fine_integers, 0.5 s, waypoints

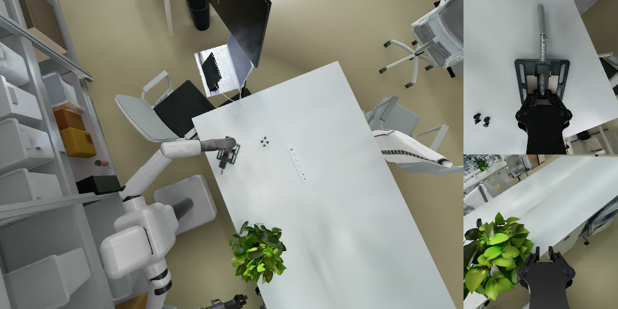R 316 -550 257, 76 -35 -54, -54 -81 -24, 24. L 553 271 39, -2 -2 -100, -75 66 0, 28. Camera 518 122 1332, 4 9 -100, 92 -38 0
31632,-54958,25739,25254,-9522,14657,2355,55311,27092,3898,12767,-28356,170,2764

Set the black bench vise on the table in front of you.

31633,-54936,25729,25384,-9483,14683,2390,55544,26998,7807,12782,-28428,300,0
